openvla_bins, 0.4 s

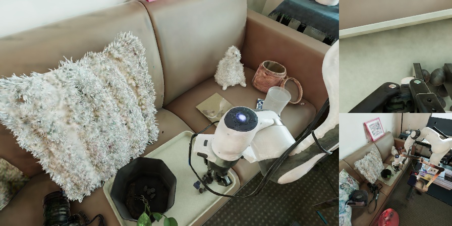R 156 227 694, -2 62 78, 44 70 -56, 27. Camera 697, 2 -62 -78

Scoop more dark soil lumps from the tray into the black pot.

128 128 127 128 128 128 0
